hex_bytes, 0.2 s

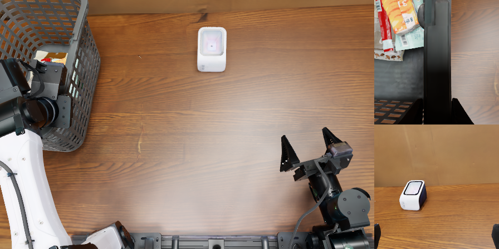R 235 712 218, -23 3 97, 96 16 22, 101. L -328 654 283, -9 87 49, 99 14 -8, 23. Camera 915, -5 94 33, 100 5 0

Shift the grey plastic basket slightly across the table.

80080080080080080001782683480E8207F37C4FFF
